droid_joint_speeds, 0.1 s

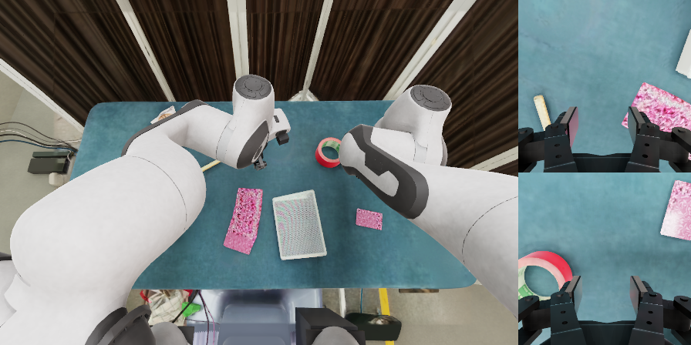R joints 4 7 -12 -131 2 137 35, 521 -320 156, -1 0 -100, -100 -2 1, 44. L joints -26 20 2 -114 0 134 -1, 550 -1 142, 0 1 -100, -93 -38 0, 45. Camera 239 -22 846, 35 1 -94, 2 -100 0

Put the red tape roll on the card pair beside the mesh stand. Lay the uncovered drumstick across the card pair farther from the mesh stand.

[0.06, 0.37, 0.09, 0.34, 0.08, 0.03, 0.11, 0.49, 0.15, 0.10, 0.08, -0.02, -0.06, 0.08, 0.11, 0.47]
